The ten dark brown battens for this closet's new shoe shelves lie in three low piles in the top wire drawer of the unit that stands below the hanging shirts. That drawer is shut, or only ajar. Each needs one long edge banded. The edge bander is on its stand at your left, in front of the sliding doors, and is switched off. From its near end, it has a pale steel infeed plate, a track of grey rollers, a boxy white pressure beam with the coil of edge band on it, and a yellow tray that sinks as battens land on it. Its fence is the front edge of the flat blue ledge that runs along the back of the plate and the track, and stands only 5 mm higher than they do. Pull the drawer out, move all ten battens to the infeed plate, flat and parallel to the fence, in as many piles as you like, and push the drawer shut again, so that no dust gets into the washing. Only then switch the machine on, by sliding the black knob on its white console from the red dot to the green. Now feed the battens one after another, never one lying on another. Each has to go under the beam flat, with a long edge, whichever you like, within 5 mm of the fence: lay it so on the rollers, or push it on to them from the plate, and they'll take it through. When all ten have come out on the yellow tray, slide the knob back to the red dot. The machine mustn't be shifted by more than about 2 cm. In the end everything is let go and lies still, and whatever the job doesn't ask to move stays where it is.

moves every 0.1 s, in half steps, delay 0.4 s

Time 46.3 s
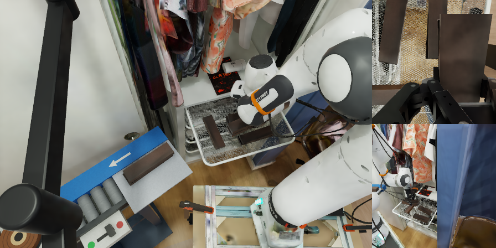C563 R569725369515599493537488408046e581568307

R415440468499496507490
R415440471500496506490
R414438475500496506490
R413438477500496506490
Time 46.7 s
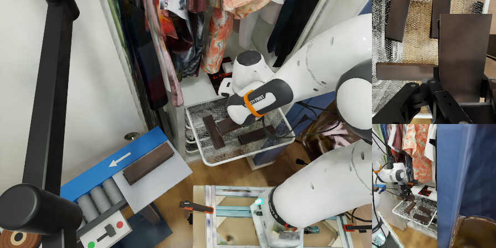C563 R558718367514599495540490409046e583566300

R413438480500496506490
R413440480500496506490
R413440480500496506490
R413440480500496506490
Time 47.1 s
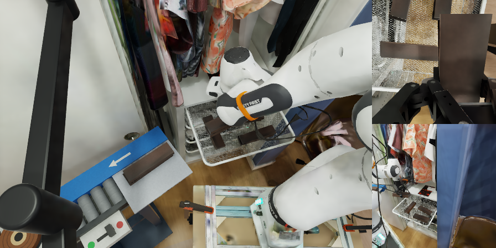C563 R546711363512599496543491410046e585565294

R411440478500496506490
R411442478499496504490
R412444471499496504490
R412446465499496504490
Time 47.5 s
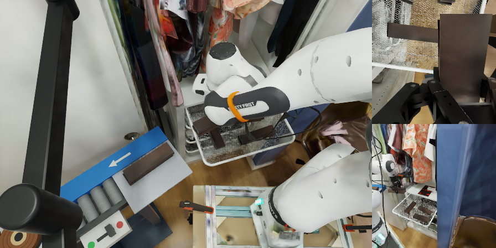C563 R532702360510599497546493411046e586565289

R416454453499494504490
R418458441497494506490
R424462435497494506490
R433470425499496507490
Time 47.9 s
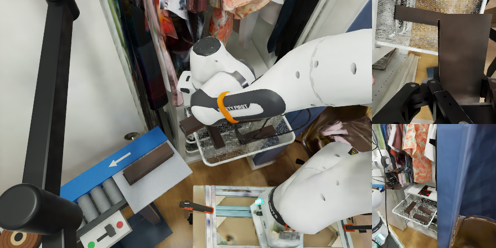C563 R520695357508600498549494413046e586565287

R441476419500496506490
R450480413499496504490
R455486407499496504490
R461490404499496504490
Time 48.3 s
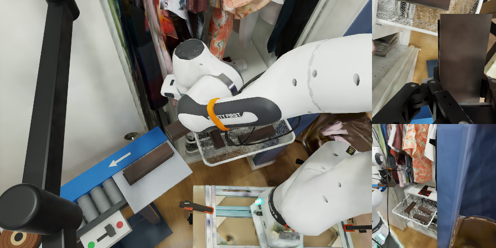C563 R508691349506600499552496415046e586565286

R466492404500496506490
R468494402500496506490
R468494402499496507490
R466494404499496507490
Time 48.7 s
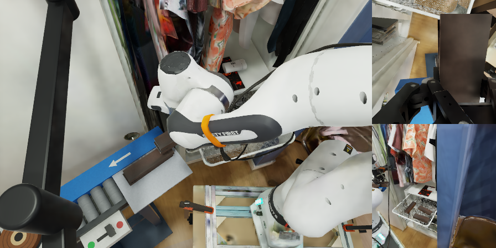C563 R500689336505600499554497416046e587565283

R465496405500496508490
R464498407500496508490
R462498408500496508490
R466510422500496508490
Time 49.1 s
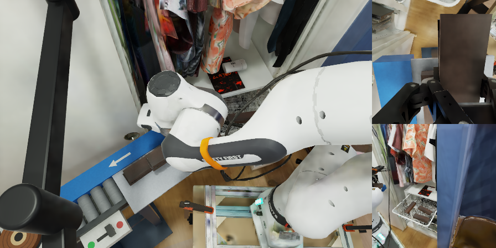C563 R496689324504600500557497418046e588565281

R469520436500496508490
R477536457500498508490
R482552472499500507490
R487562485
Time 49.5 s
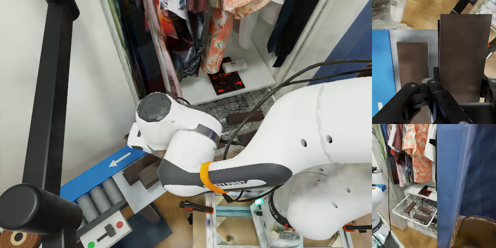C563 R491689310503600500559498419046e588565279

R490566491
R490568493
R490566496
R490548499
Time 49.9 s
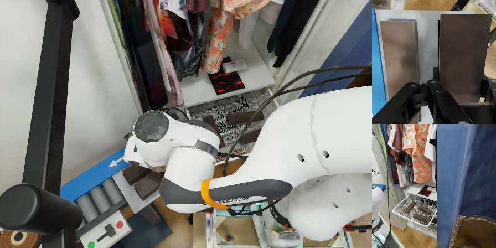C563 R488693304501600501561500421046e587565279

R490530502
R490514505
R490506505
R493502505
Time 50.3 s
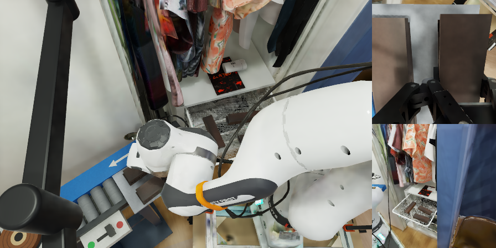C563 R488702303501600500560499420046e581565282

R497502503
R500502503500500500522
R501502501501500499522
R503500500500500500522
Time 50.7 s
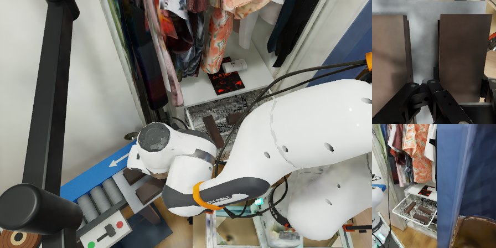C563 R487704303500600500560500420046e578565284

R501500499500500500515
R501500499499500499506
hold
hold
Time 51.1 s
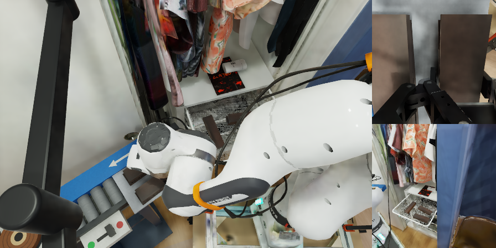C563 R487704303499600500560501420058e577565283

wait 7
R501482499
R501462499
R499442499
R497426500
R497396500
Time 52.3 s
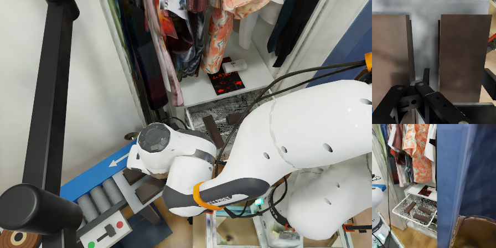C563 R487704303500600500560500420068e578565283

R499374499
R500396497
R500430497502496504500
R504466496
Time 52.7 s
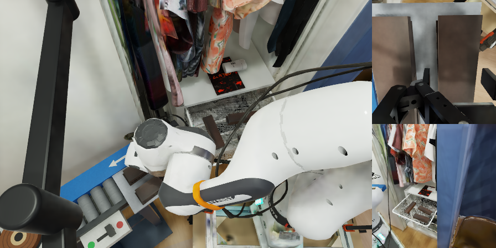C563 R487697303501600500559499419068e583565281

R504488496
R503496497
R503498497
R503498497
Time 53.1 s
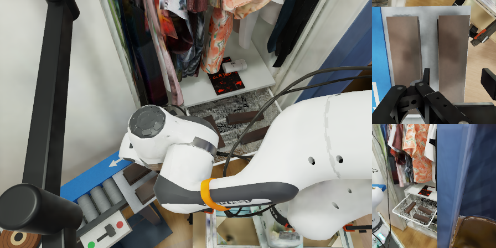C563 R486685303500600501559501419068e590565277

R501498499
hold
hold
hold
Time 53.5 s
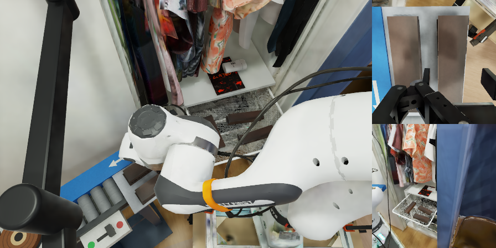C563 R487685303500600501559501419068e591566276

hold
hold
hold
R512500522500510500500
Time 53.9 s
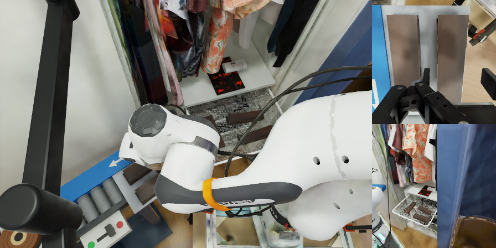C563 R487684303500600501560501420068e591566277

R522502547500522500500
R530502571500532500500
R538504586500542500500
R539504590500546500500
R539504590501548499500
R538504592503548500500
R538504592503548500500
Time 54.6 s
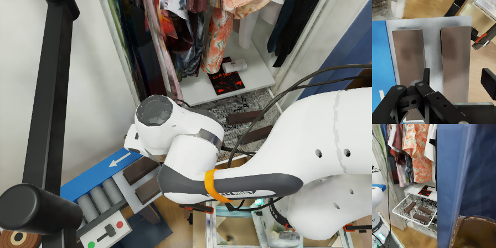C563 R490685309500600500553500415068e592566276

R536506593504548498500
R538506595504548498500
R538508598506548497500
R537510599506548497500
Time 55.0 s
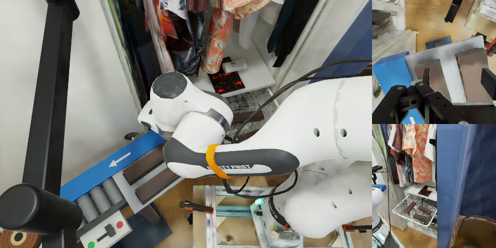C563 R496685322499600498534498406068e592566276

R537516599506548497500
R534524599506550497500
R532536598506552497500
R531548596506552497500
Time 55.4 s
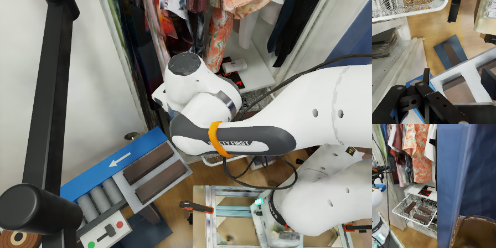C563 R503685336498600497509498400068e591566277

R531562588503552497500
R532572581503552497500
R533582571503552497500
R534590561504550496500
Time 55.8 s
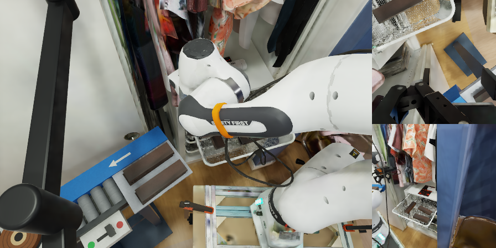C563 R509687347498600498488497401068e589565278

R533596552506548497500
R533598547506548497500
R533598544504546498500
R534598542503546497500
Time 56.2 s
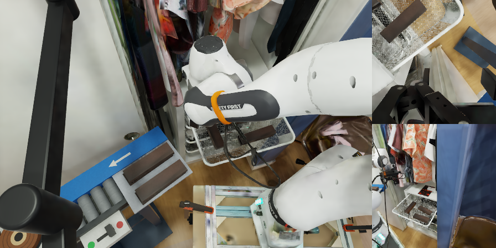C563 R516697357498600497461496408068e583565286

R534598542503546497500
R534600542503546497500
R533600541504546498500
R533602541503546500500
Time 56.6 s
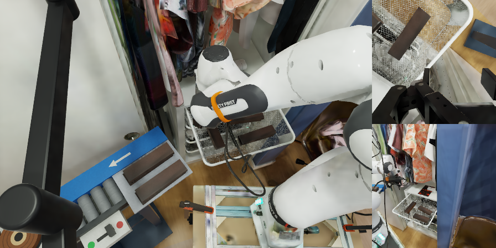C563 R521708361498600498444497417068e578565294

R531602540503546500500
R531602540501544499500
R527606539501540499500
R521608539501538499500
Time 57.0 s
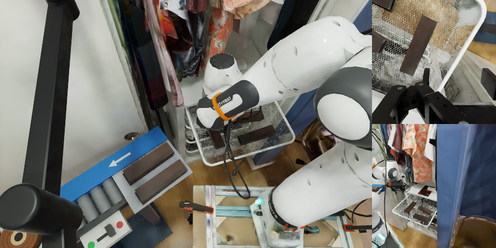C563 R528722367498600498425497434068e572568306

R516610539503534500500
R510614536503528500500
R504614534501522499500
R501610531501518499500
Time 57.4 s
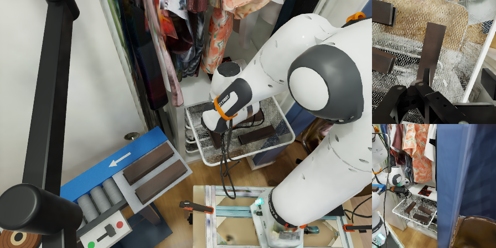C563 R534733369498600498414498448068e568573317

R497590527503514500500
R494580524503510500500
R491570519503510500500
R489562517503508500500
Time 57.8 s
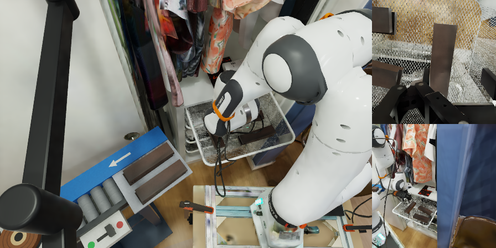C563 R538746372499600499409499459068e562581329

R488556516503508500500
R489550515504508501500
R488544513504506501500
R488540510503506503500
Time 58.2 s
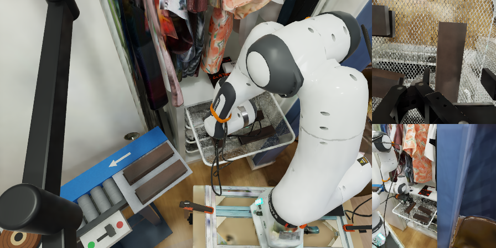C563 R539755374500600499407500462068e558588337

R489540509501506501500
R489538509501506501500
R489536509501508501500
R489530509503508503500
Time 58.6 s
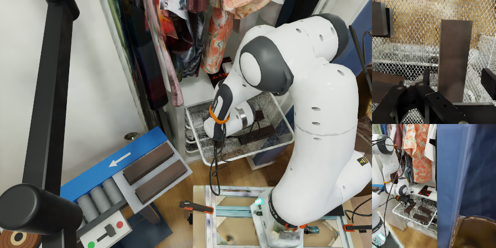C563 R539760375501600499407500463068e556593340

R489524509503506503500
R488520508503506503500
R488518508503506503500
R489518506503506503500
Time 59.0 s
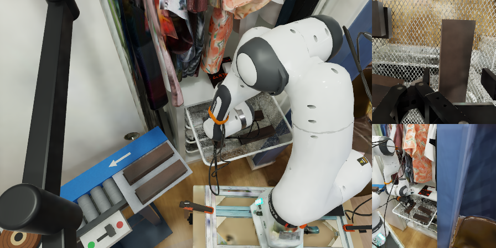C563 R540763376501600499407500463068e555594342

R490518505
R493514502
R492508500
R493502499
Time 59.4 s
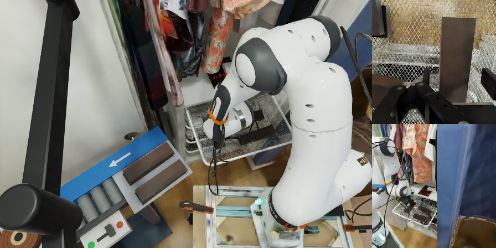C563 R539764376501600499406500465068e555596343

R494498497
R499496499
R501496499
R501496499
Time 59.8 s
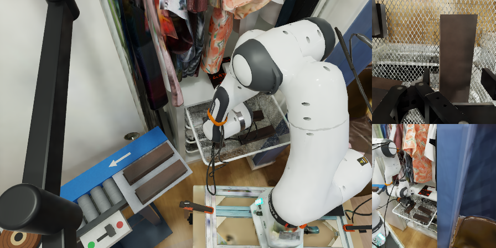C563 R539766377500600500406500466068e554598344

R501496499
R501496499
R501496499
R501496499
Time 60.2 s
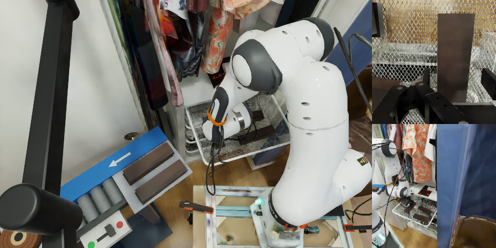C563 R538766377500600500406500466068e554598344

R501496499
R501496499
R501510499
R501526499
R501542499
R501556499
R500566500
R499572504
R497558506
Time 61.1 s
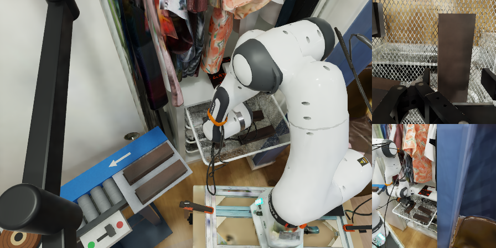C563 R538767377500600500406500466068e554599345

R498542509
R498528509
R498518509
R499514507
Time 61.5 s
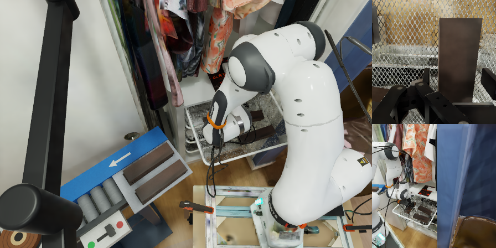C563 R539774376500600500406500466068e553604348

R499512504
R500512503500500500460
R500510503500500500460
R501508501500500500460
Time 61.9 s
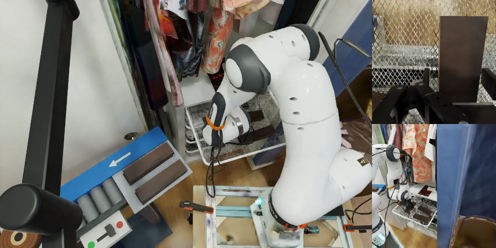C563 R538776376500600500406500466068e552607349

R500504500500500500460
R500500500500500500460
R500500500500500500460
R500500500500500500460
